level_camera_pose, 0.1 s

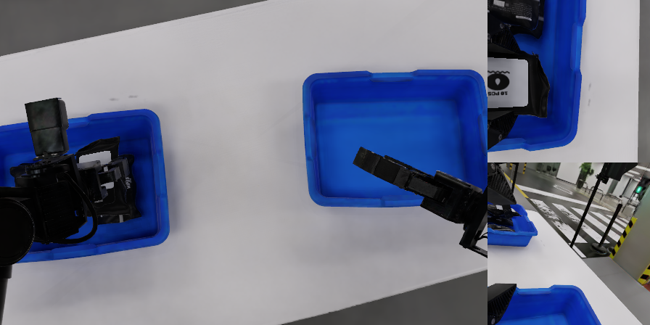R 175 838 254, -75 39 54, 54 83 14, 92. L -240 961 272, 1 90 43, 99 -9 15, 64. Camera 1060, 0 96 28, 100 0 0
R544709314425539554554583514092 L440740318501590543599491515064

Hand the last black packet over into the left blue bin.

R545709314427540555555582513092 L441745318497591542599497514058
